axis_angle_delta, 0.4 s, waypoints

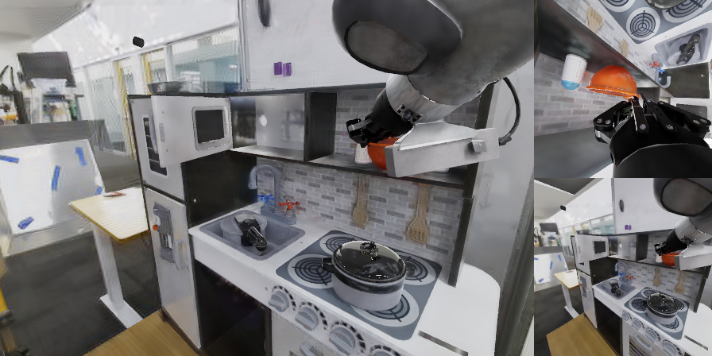R 705 -307 336, 68 56 -47, -68 72 -13, 11. Camera 196 -467 405, 75 60 -27, 62 -78 -2

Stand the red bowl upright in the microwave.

position: 0.3 -0.1 -0.3; rotation: -0.83 0.54 0.13 0.6; gripper: 0.0
